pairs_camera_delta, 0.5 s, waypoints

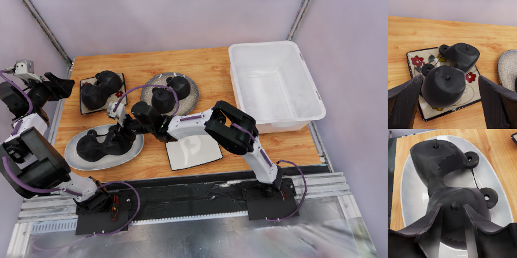R -300 25 826, -96 11 25, 5 -83 56, 29. L -487 -174 813, 16 -79 59, 96 -2 -30, 69. Camera 847, -1 -47 -88

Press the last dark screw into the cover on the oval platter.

R: position x=+27 y=-29 z=-47 rotation rx=+0.9 ry=-1.5 rz=+1.2 grip=+20 | L: position x=+0 y=+0 z=+0 rotation rx=+0.0 ry=-0.1 rz=+0.0 grip=+1
